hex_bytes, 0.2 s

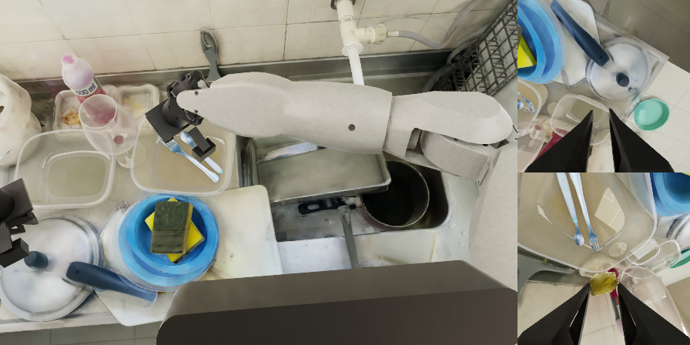R -199 849 379, -43 89 14, -69 -23 -69, 42. L -435 808 158, 7 99 -12, -87 0 -49, 24. Camera 1012, 0 95 30, 100 0 0

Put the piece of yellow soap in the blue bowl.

8F18E5751858821830B98800800800800800800BBB
